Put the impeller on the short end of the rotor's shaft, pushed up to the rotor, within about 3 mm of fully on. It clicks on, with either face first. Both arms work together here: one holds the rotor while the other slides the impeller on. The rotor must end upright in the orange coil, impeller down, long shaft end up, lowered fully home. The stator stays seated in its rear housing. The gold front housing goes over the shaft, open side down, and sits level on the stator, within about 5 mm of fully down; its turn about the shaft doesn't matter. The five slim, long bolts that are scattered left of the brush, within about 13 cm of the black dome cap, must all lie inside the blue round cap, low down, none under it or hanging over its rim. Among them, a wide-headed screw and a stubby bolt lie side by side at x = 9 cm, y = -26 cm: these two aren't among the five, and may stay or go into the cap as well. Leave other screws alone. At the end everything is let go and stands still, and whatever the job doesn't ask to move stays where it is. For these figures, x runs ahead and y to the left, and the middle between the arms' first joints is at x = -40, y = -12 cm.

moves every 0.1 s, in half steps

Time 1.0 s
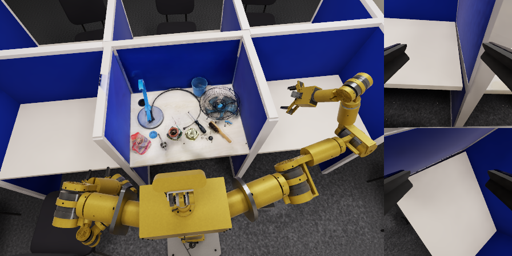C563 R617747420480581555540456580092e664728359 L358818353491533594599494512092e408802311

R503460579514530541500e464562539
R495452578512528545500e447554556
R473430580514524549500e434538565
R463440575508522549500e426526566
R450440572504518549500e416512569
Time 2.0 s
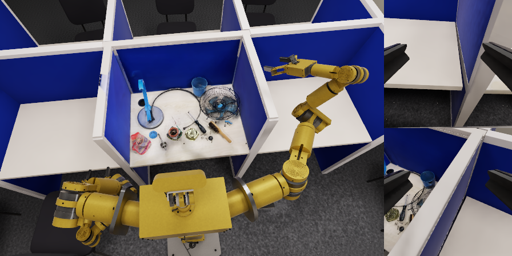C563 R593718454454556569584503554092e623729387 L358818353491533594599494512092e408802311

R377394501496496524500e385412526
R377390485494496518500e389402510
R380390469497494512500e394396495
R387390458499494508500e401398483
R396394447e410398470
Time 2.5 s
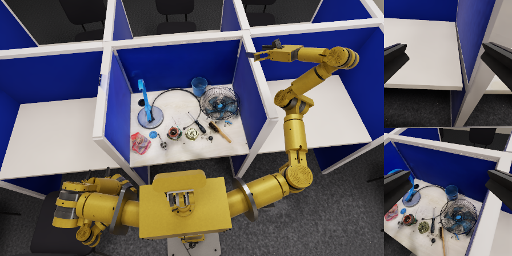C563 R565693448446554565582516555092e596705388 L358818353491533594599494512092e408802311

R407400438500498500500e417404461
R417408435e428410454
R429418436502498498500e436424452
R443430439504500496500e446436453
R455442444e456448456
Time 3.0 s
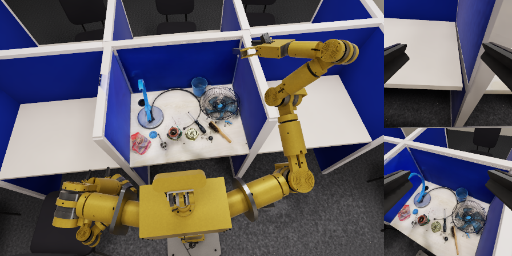C563 R547673433448555565583514555092e579685377 L358818353491533594599494512092e408802311

R464454453504500498500e467460463
R475468466e476472472
R488480481502502500500e487484483
R495490492e497492494
hold
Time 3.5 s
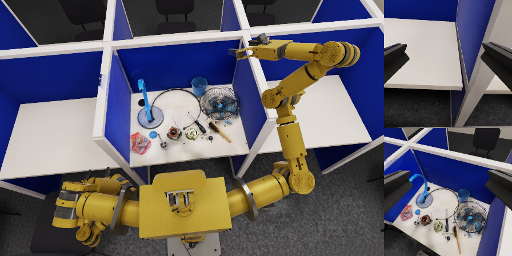C563 R543668427449554567583511554092e574680372 L358818353491533594599494512092e408802311

hold
hold
hold
L500498500e500500500
L502494504504500498500e500500500
L501490506510500497500e502498502
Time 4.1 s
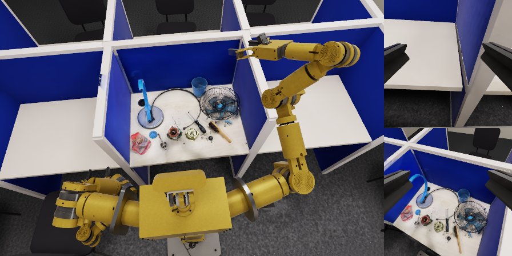C563 R543667427449554567583512554092e574680372 L358817353491531595599493512092e409802311

L503482508514500497500e502498502
L505476510518500496500e502498504
L505470512523500494500e502498504
L503464510527498494500e504496504
L503458508529498492500e504496504
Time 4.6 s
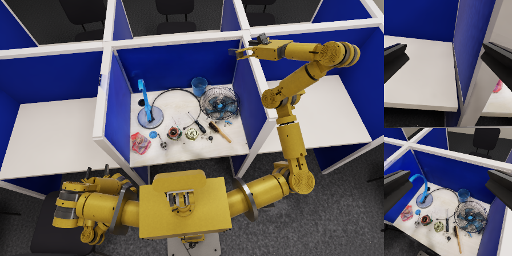C563 R543667427449554567583512554092e574680372 L358809356491511599599486510092e409802312

L501454506533498491500e504496504
L500452502537496489500e503496506
L496448498541494488500e505494508
L493446489543492488500e505494508
L492448481543492486500e505494506
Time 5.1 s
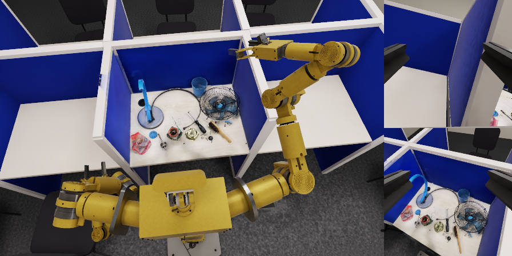C563 R543667427449554567583512554092e574680372 L357795355485476596596473508092e410800314

L486450475546490484500e505494506
L485456467548488484500e505494508
L482462456550486482500e505494508
L478472448550484480500e505494508
L477482440552482478500e505494508
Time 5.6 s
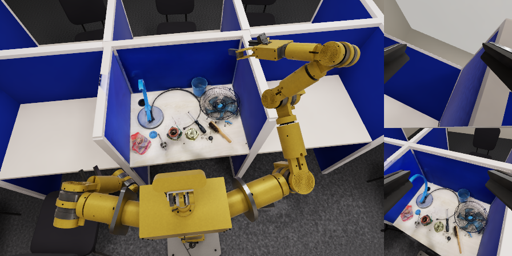C563 R543667427449554567583512554092e574680372 L352785343466440572589455504092e411799316

L476494434552480476500e507492509
L478510432551478472500e507492509
L482526430549478470500e507492511
L486540429549476470500e505492508
L490556429547474466500e507492509
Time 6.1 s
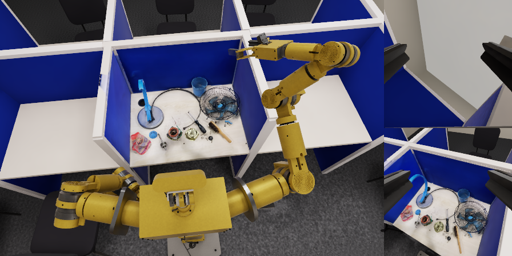C563 R543667427449554567583512554092e574680372 L347790323437428529574433496092e413797318

L500570436545474464500e507490511
L511582443544474462500e507490511
L520594450542474457500e507490511
L534600459538474457500e507490511
L547604470536476455500e507492509
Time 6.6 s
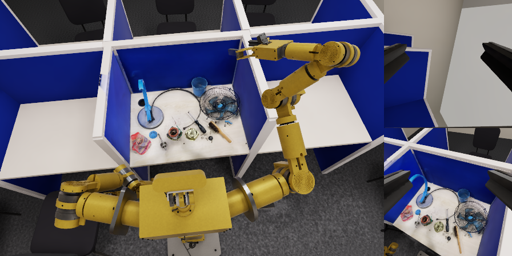C563 R543667427449554567583512554092e574680372 L352815308412455485547414482092e414795320

L558608481534478453500e509490509
L571604492530478450500e507490509
L583602497528478450500e505490508
L591592520528486450500e507492507
L603584517522486450500e508494503
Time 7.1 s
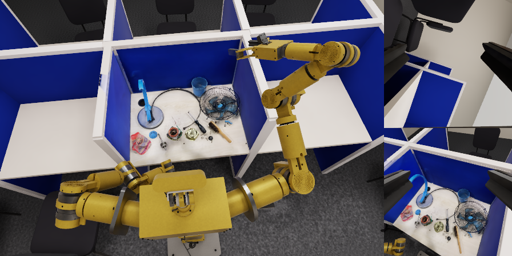C563 R543667427449554567583512554092e574680372 L374842307408506461510408463092e416792323

L608574524520488450500e509490507
L616560524518488449500e503492508
L615546534518492449500e501494508
L617534534516496451500e501494506
L613524536516498453500e503492506
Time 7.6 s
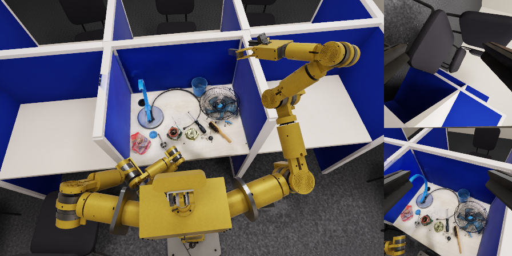C563 R543667427449554567583512554092e574680372 L405856314426553459471419448092e418790324

L611510534514500455500e503494506
L606502531514502457500e503494506
L600494529512502459500e503494506
L592486526509504463500e506494505
L584480521509506467500e506492505
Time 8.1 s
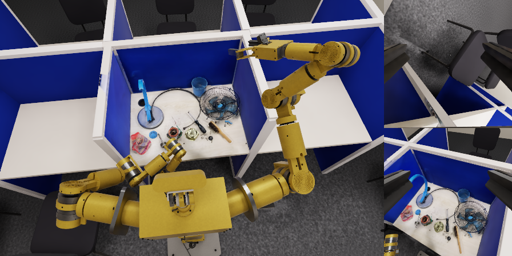C563 R543667427449554567583512554092e574680372 L432856322451581467443442442092e419789326

L577478517509506469500e504494504
L567476514508506473500e502496504
L557476511506506474500e502496504
L549478508506506478500e502496502
L540480507505504484500e502496502
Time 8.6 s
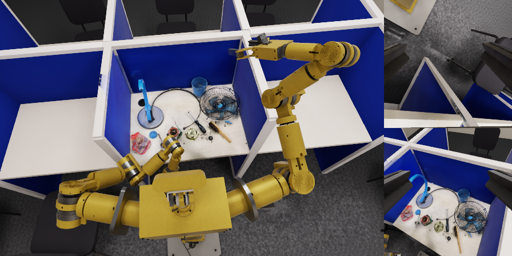C563 R543667427449554567583512554092e574680372 L448850325470592475428461442092e419788327

L530484505503502486500e502496502
L522488502503502490500e500500502
L512494501e502498500
Le500500500
hold
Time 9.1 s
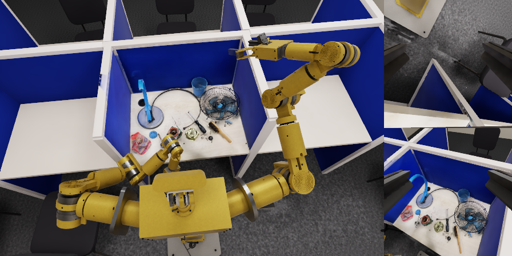C563 R543667427449554567583512554092e574680372 L452847326476594477425466442092e420787327

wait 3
L503500506500502498500e498502500
L514502521503504492500e498502500
L528504543507504485500e500502498
L539502564512506481500e502502498
L541502584514508479500e504500498
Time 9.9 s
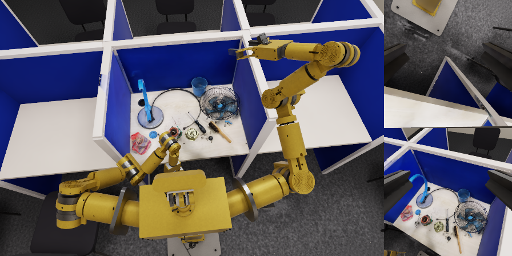C563 R543667427449554567583512554092e574680372 L459848338486598485419480445092e420787327

L537498604518508477500e504500498
L526494617522508480500e502502498
L511490629523510484500e504500498
L492486634525508488500e504500498
L472482632527506492500e502502498
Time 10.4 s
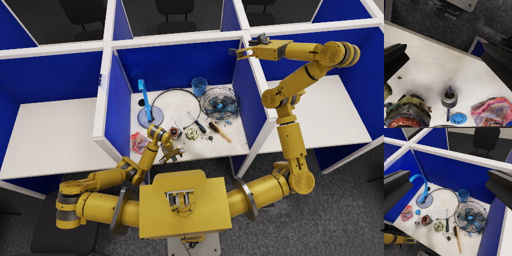C563 R543667427449554567583512554092e574680372 L462845373501600508412505453092e421787327

L455482627526506498500e500502498
L442484613524506504500e502502500
L438486595520504506500e502502500
L441488573515502507500e500502500
L449490552509502507500e500500500
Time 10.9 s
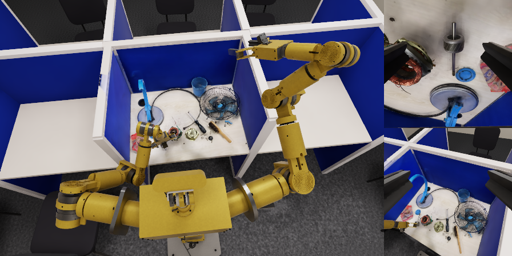C563 R543667427449554567583512554092e574680372 L448841399498596527409509460092e422787327

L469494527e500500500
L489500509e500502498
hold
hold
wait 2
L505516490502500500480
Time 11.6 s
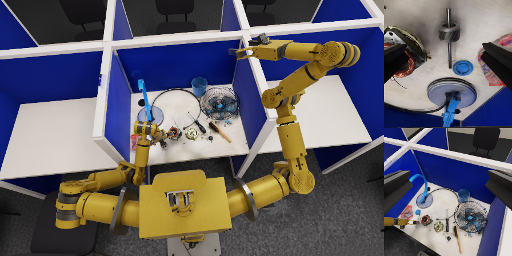C563 R543667427449554567583512554092e574680372 L445841401497596528409509459089e421787327

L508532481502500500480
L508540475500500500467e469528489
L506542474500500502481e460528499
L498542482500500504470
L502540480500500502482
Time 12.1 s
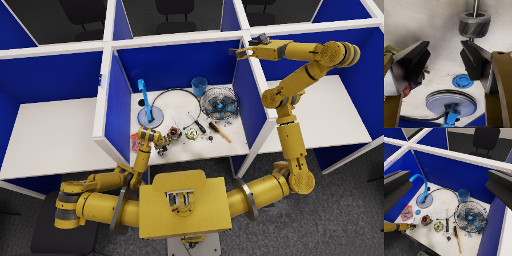C563 R543667427449554567583512554092e574680372 L447850396496596529409509459037e416793323

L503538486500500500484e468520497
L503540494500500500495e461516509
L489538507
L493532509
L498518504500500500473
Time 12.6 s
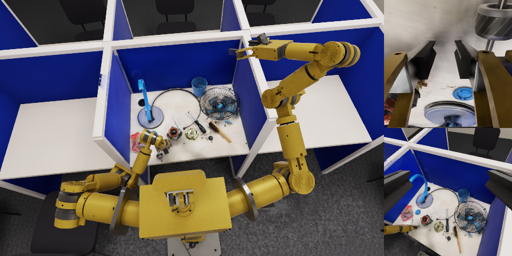C563 R543667427449554567583512554092e574680372 L447859396496595530409509460020e411796323

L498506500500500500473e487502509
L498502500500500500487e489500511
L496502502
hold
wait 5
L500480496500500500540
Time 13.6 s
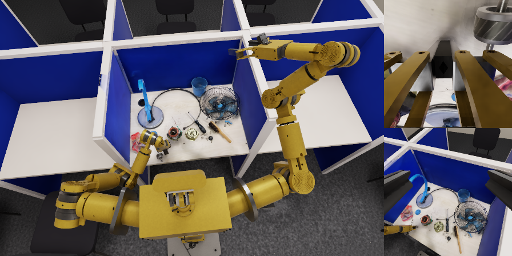C563 R543667427449554567583512554092e574680372 L447860395496596529409509459004e409796324

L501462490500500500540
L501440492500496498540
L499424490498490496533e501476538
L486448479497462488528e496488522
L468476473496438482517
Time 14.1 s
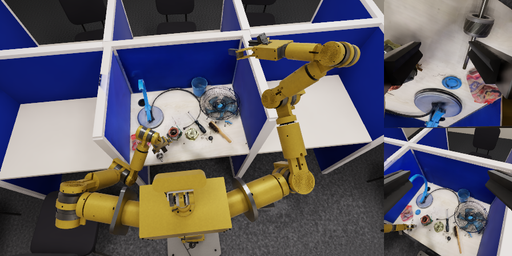C563 R543667427449554567583512554092e574680372 L445846391497596527421514441066e410794328

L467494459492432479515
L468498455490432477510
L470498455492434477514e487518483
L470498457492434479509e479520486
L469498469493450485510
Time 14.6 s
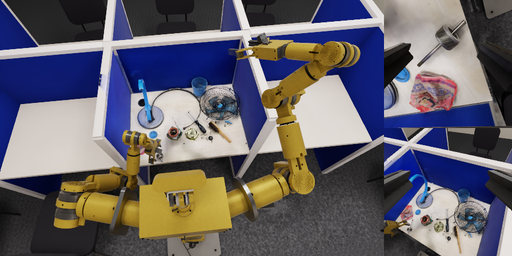C563 R543667427449554567583512554092e574680372 L436844380502598518475518405086e410797322

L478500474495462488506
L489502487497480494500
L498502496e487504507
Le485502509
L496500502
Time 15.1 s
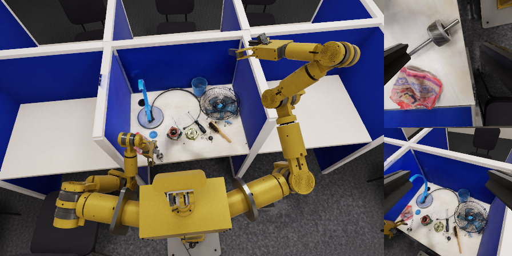C563 R543667427449554567583512554092e574680372 L434845377504599517489517402089e409799320

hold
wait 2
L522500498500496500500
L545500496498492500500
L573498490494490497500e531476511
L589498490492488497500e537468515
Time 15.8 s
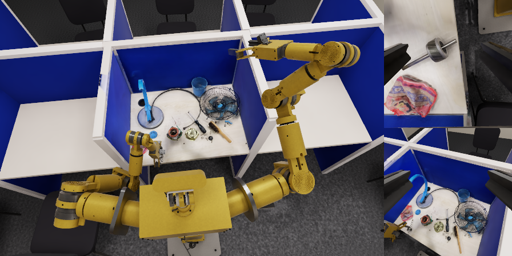C563 R543667427449554567583512554092e574680372 L444846376503599513497514401089e414795321

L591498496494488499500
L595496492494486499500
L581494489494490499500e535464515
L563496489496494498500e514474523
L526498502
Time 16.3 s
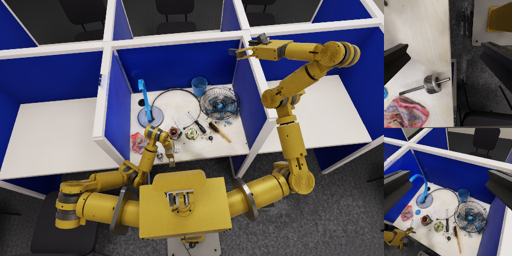C563 R543667427449554567583512554092e574680372 L463845374502600510507510401089e424787323

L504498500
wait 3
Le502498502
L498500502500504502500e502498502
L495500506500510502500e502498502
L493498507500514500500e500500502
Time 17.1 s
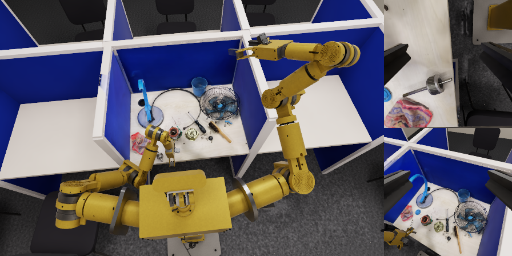C563 R543667427449554567583512554092e574680372 L463845375502600510501510400089e424787324

L487498509500516500500e498502500
L485498513502520502500e498502500
L483500513502524502500e498502500
L479500514502526502500e498502500
L477500514502526502500e498502502
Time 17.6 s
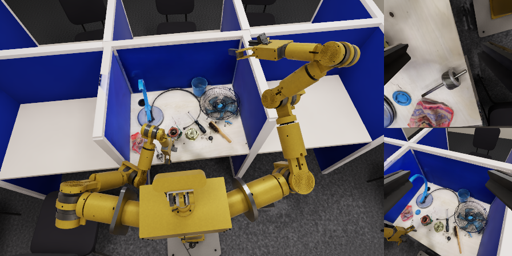C563 R543667427449554567583512554092e574680372 L460844379504599511479512403089e424787324

L477500514502528504500e498502502
L473500516502530504500e498500502
L471498515502532504500e498502502
L469500515502532504500e498502502
L469502515502532504500e498502502
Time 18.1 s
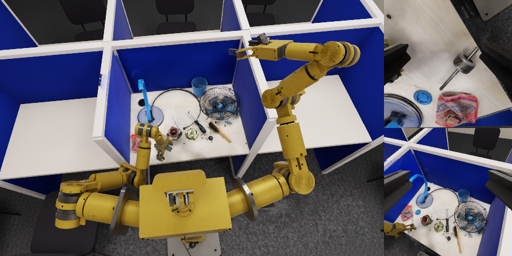C563 R543667427449554567583512554092e574680372 L452843383504599512449512415089e423788324

L467502515502532504500e498502502
L467500513502532504500e498502502
L467502511501530506500e496502502
L467502511501530506500e496502502
L467502509500530504500e496502502
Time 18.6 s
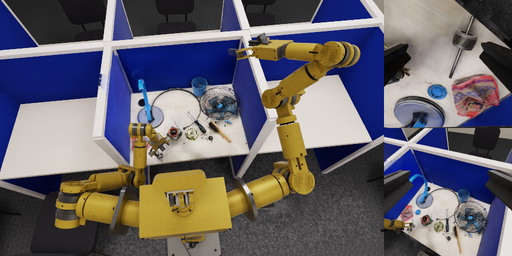C563 R543667427449554567583512554092e574680372 L444843387503599513425511435089e422788324

L467502507500526504500e498502502
L469502507501524506500e498502500
L473502506502522504500e498502500
L476502504500520504500e498502502
L478504504500516504500e498502502
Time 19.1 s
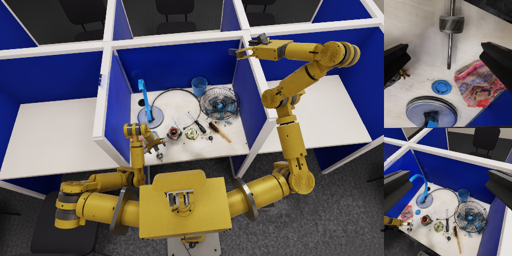C563 R543667427449554567583512554092e574680372 L436844388502599513412508453089e422789324

L484502503500512502500e498502502
L488502501500510502500e498502502
L492502501500506502500e500500500
L496500500e500500500
hold
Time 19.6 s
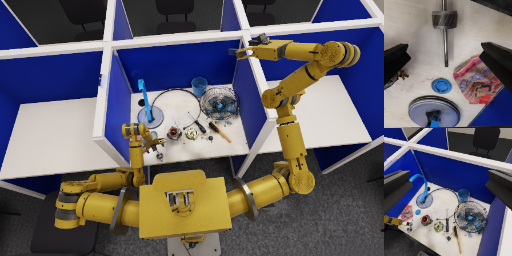C563 R543667427449554567583512554092e574680372 L434844389501599513409507458089e421790324

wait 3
L507516487500500500495
L516530473500500500495
L519540466500500500492e474532474
L519542466500500500492e464534477
L502544482500502502492
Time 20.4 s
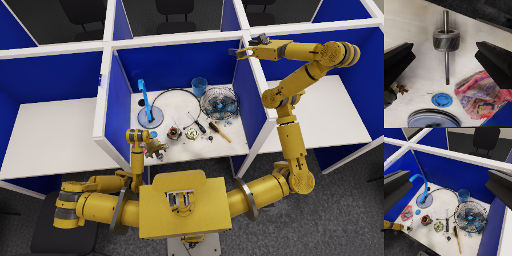C563 R543667427449554567583512554092e574680372 L438852382502599513410507458078e417795319

L501544492498502502492
L500544498498500502492e466518503
L500542500500500500492e455520508
L490524505500502502492
L494506499500500502492
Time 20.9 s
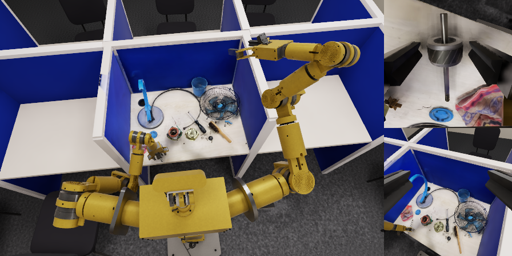C563 R543667427449554567583512554092e574680372 L438861382501599513409506458063e411799318

L498500500500500500492
L500502500500500500492
L500500502500500500492
L500500500500500500492
L500500500500500500492
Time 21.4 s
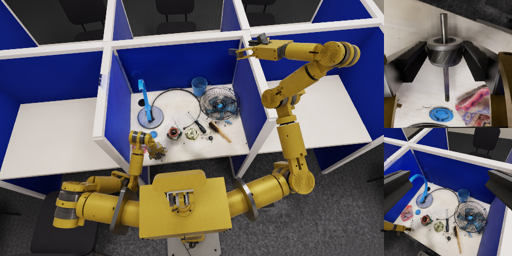C563 R543667427449554567583512554092e574680372 L438861382501599513409506458048e411799318

L500500498500500500492
L500500500500500500492
L500500500500500500492
L500500500500498500495
L500500500500500500495
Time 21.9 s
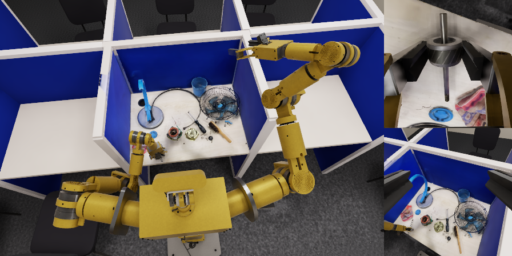C563 R543667427449554567583512554092e574680372 L438861382501599513409506458044e411799318

L500500500500500500506
hold
hold
hold
L497494488500504500500
L492490473
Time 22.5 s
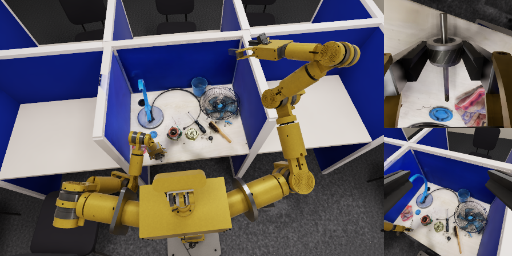C563 R543667427449554567583512554092e574680372 L438860381501599513409506459044e410799319

L497492488500520500500
L503494506500536500500e453504538
L503492516502540500500e443500551
L492490525502546502500
L496490522500548502500
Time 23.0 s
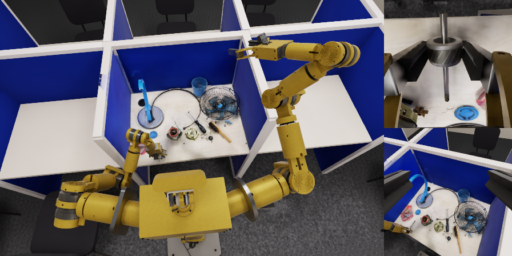C563 R543667427449554567583512554092e574680372 L439858381507599510400507495044e401800325

L500492520502546502500
L501496514502546500500
L499498508500548500500
L497498508500544502500
L497498508502542500500
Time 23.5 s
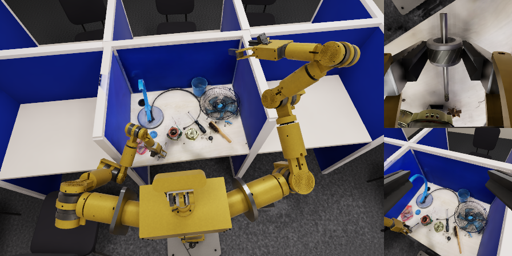C563 R543667427449554567583512554092e574680372 L440857383511599506409507540044e394797332

L499506506502530500500
L495516506500518502500
L498518502500510500500
L498516500
L498510498500500500516
